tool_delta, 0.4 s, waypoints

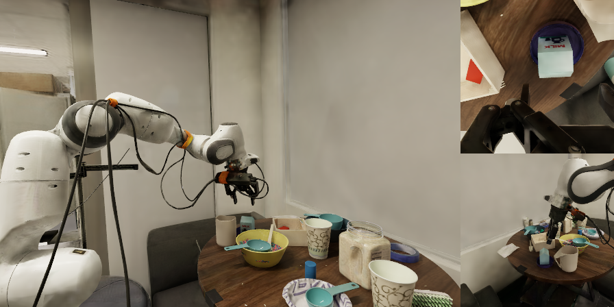R 53 266 922, 17 95 27, -90 4 43, 75. Camera 406, 0 6 100, 100 2 0

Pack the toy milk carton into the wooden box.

R501502585492505491499
